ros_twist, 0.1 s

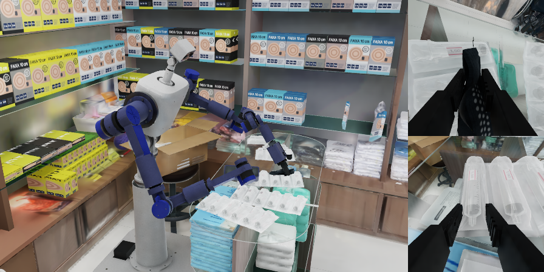R 499 -63 23, -14 75 -64, 98 19 1, 26. L 696 29 48, 57 -22 -79, 1 -96 27, 19. Base. Camera 860 -1647 827, -31 89 -34, 94 33 0

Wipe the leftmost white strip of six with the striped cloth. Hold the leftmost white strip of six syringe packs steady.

right_twist: {linear: {x: 0.000, y: 0.000, z: 0.000}, angular: {x: 0.00, y: 0.00, z: 0.00}}
right_gripper: {position: 0.019}
left_twist: {linear: {x: 0.130, y: 0.037, z: 0.003}, angular: {x: 0.00, y: 0.00, z: 0.00}}
left_gripper: {position: 0.000}
cmd_vel: {linear: {x: 0.000, y: 0.000}, angular: {z: 0.00}}
